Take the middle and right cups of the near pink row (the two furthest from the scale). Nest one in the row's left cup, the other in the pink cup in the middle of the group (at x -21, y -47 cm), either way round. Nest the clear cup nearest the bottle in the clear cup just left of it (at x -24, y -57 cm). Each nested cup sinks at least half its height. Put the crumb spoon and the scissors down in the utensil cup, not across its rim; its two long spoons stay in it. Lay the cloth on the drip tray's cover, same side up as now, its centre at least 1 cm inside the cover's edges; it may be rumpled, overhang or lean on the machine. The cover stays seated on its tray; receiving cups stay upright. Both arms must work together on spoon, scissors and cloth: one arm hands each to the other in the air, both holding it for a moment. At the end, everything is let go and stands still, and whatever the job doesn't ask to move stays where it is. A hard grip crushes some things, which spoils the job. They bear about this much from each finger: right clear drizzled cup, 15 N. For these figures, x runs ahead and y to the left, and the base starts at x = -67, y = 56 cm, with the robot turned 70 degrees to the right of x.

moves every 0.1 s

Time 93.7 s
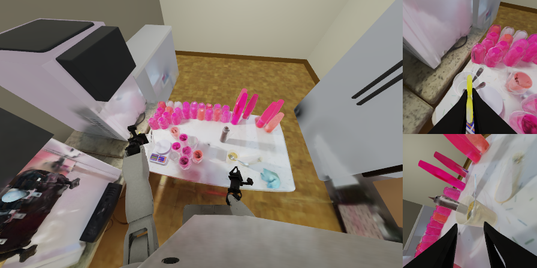C559 R568713305534528590543580458041e583645166 L400678354470557577593500536007e457652212 E500558

R503516508e482504508 L497500501
R505507504e486501502
R499503499
R490502495
R498502496
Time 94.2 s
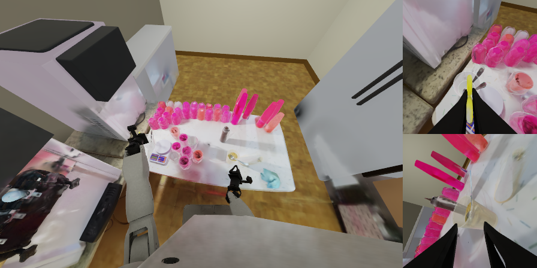C559 R569715308534529589542581458041e578646168 L400679354470557577593500537007e458652212 E500558

R501501497
R501501498
hold
hold
hold
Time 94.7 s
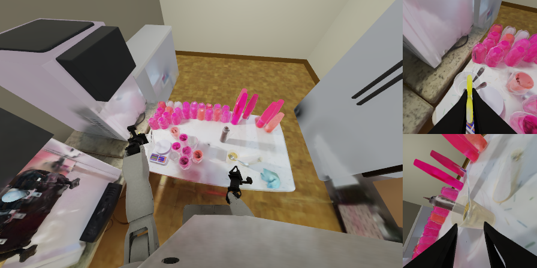C559 R569716307534529589543580458041e579646168 L400679354470557576593500537007e457652212 E500558

R500498500
hold
R500498501
R500498501
R500498501
R500498500
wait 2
L496500504
L491501509501501499494
L480502520502501497494
L470501529503501495494
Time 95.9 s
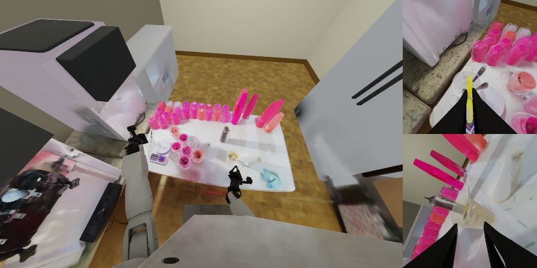C559 R569716307534529589543580458041e580646168 L396683358472559576593496537007e455652216 E500558

L467505532503500496494
L472510530503500497494
L485526519502501498494
L492536510
L498546502
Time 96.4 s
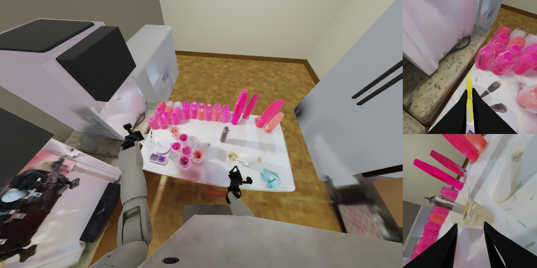C559 R569716307534529589543580458041e580646168 L385694367474557578593492537007e448649228 E500558

L500548500
L502541502
L501533504
L500524505
L499518504
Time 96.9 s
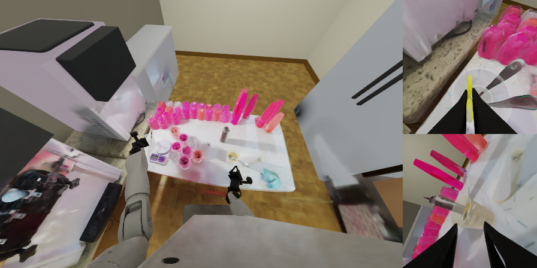C559 R569716307534529589543580458041e580646168 L386715366474558577592491537007e448648232 E500558

L499511503
L499506503
L500500503
L500496504
L501495503501501500526
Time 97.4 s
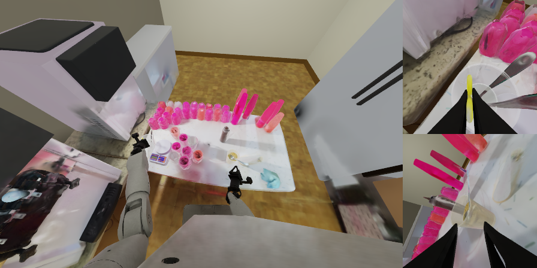C559 R569716307534529589543580458041e580646168 L385718366474558577592492538009e447648234 E500558

L501495503501501500526
L501496503501500500521
L500496503501500500504
L500496502
L501497501
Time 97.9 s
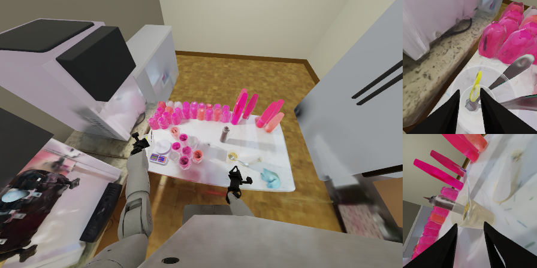C559 R569716307534529589543580458041e579646169 L386718367474558578592491537031e447648234 E500558

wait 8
R502501507
R504502513
R509505526e483506519
R512506536500501500500e479508527
R510505534
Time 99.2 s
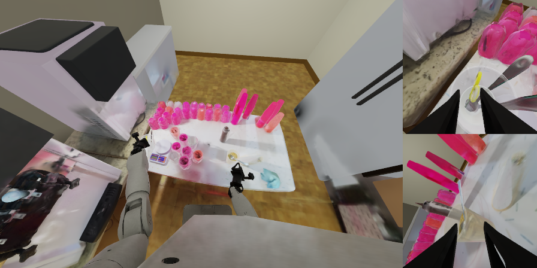C559 R575719315536530588543579456041e576648174 L386717367474557578592491537031e447648234 E500558

R500502530
R502502520
R503503512e491501511
R503501506e492500504
hold
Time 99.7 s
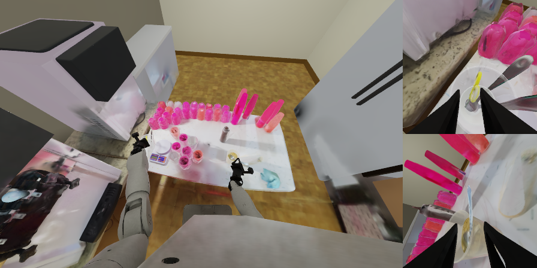C559 R577720323536529589543579457041e574650181 L386717367474557578592491537031e447648234 E500558

R495500500500499500460
R497499500500500500460
R497499500500500500474
R498499500500500500494
hold
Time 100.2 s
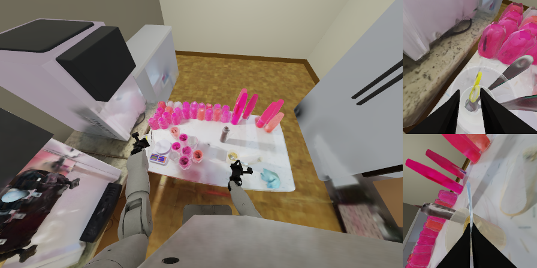C559 R576720323536529589543579457002e573650181 L386717367474557578592491537031e447648234 E500558

hold
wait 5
R501492499 L501491498
R501485499 L502483495
R502466498 L505464489
R503452496 L508454482
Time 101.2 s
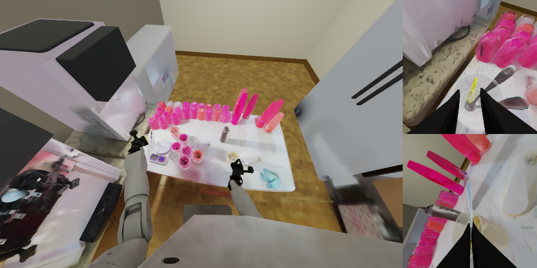C559 R576713323536530588542579456002e574649178 L387706366475556579593491536031e448649229 E500558

R505444495502498499499 L521453478500506500500
R504446495502497499499e509491476 L529459476500510500500
R498456495503492496499e513491479 L543472474500517501507
R494465495503488494499 L555482474500521501507
R487480495504481491499 L559486474500524501500
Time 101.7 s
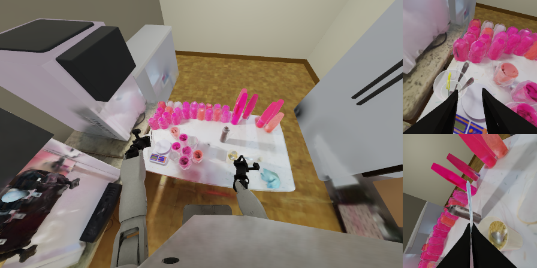C559 R573692322525525593552578465002e582646170 L408689356497554584599490511037e447651209 E500558

R487488496506477488499 L555486473500523502500
R486493497506475487499 L554484475500524503500
R484495497505474487499 L556483476501524503500
R482495498505474487499 L555484476501524502500
R483495498506474487499e539491512 L555483477501524502500
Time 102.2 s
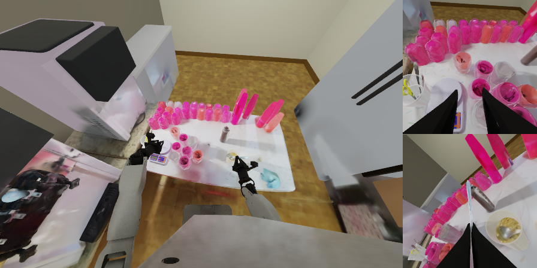C559 R563691319487516598575566499002e603642170 L439682344531553579594491468037e436648194 E500558

R484493501507474487499e537492516 L556483477501524503500
R483493501507474487499 L556482478502524503500
R482493500506474487499 L556481479502525502500
R483492501506474487499 L555482479502525502500
R484492501507474487499 L554482480502524503500
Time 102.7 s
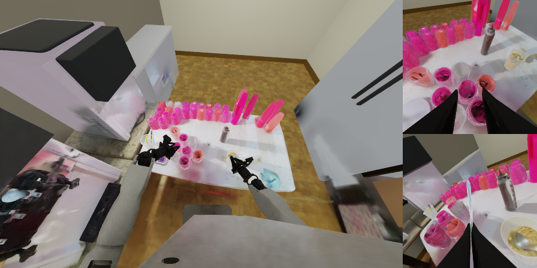C559 R553689318448514584578547541002e620639180 L469675332561552559572494431037e425643192 E500558

R483492501507474487499 L555481481502524502500
R484492502506474487499 L557478483503524502500
R484492502506474488499 L556478484503524502500
R484491503507475488499e517493536 L556478483503524502500
R484491503507475488499e513493537 L555479484503524502500
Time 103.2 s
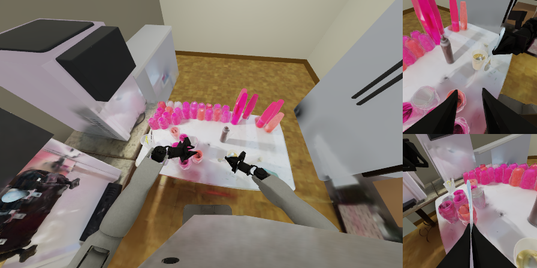C559 R543689317420522555559526576002e631635196 L500667319580552529536496407037e418642202 E500558

R482492502507475488499 L548480488503521502500
R482492501507474488499 L542482491503518501500
R484491504507474488499 L527486496503512501500
R485490505507475488499 L517490498502507501500
R484490505507475488499 L507495501501503501500
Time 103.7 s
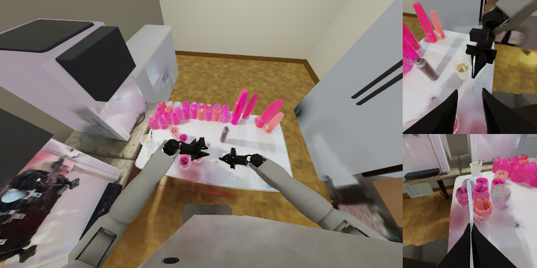C559 R533688314409537518523509597002e634633215 L516660315585552511513500401037e418642213 E500558

R482490504506474488499 L501498501
R484490505506477489499
R486490506506479490499
R488490505504486494499
R491492504502492497499
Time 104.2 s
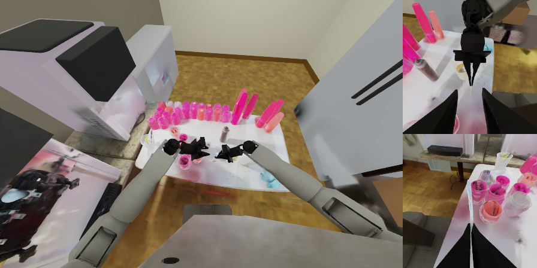C559 R527686316415552492491500600002e633631232 L516660315585552510512500401037e418642214 E500558

R496496500501496499499
R499500497
R500499497
R500498497
R499498497
R500498498
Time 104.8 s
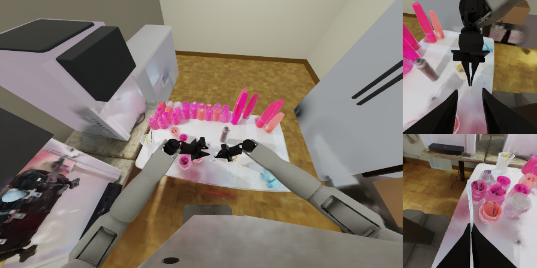C559 R527686316415553491489500599002e632631234 L516660315585552510512500401037e418642214 E500558

R500499498
hold
R499498499
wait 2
L506503501
L512507502
L523515503
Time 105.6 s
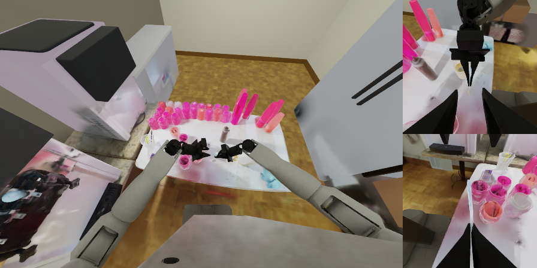C559 R527686316415553490489500599002e632631234 L518663314584553510512500401037e420642214 E500558

L533517505
L533516505
L528512506
L518507506
L512504505
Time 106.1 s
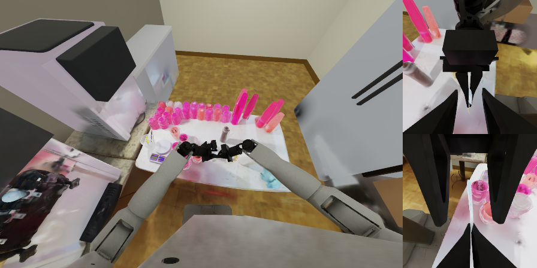C559 R527686316415553490489500599002e632631234 L531670316584553510512499401037e429646217 E500558

L506500503
L502500502
L500499501500499499463
L501498501501499499463
L501498501501500499477
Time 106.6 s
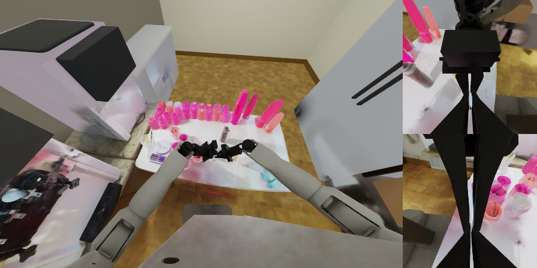C559 R527686316416553491489500599002e632631234 L532671316584553510512500401003e430646217 E500558

L501498501
hold
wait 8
R500499499500500500540
R500499499500500500540
R500500501499501499531
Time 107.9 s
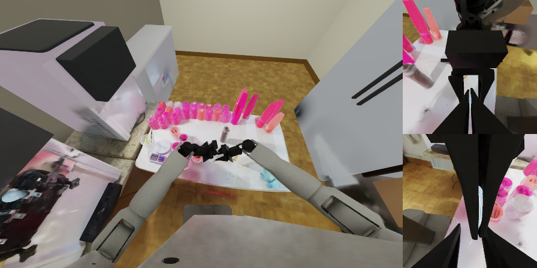C559 R526685315415552489487500599035e632631234 L532671316585552510512500401002e430646217 E500558

R502500503499501499510
R501500503
R500499502
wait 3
R510492502
R520486503
